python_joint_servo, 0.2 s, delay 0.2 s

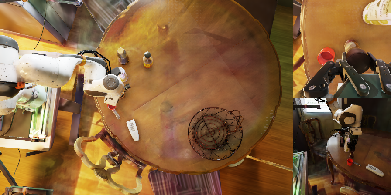R joints 19 17 -12 -136 5 153 62, 504 59 100, 0 1 -100, 86 51 0, 49. Camera 676 -109 1444, -1 12 -99, 100 9 0
arm.servo_j([0.329, 0.290, -0.204, -2.374, 0.089, 2.669, 1.084])
arm.gripper.move(0.049)

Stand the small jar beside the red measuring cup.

arm.servo_j([0.338, 0.276, -0.213, -2.397, 0.069, 2.685, 1.105])
arm.gripper.move(0.009)
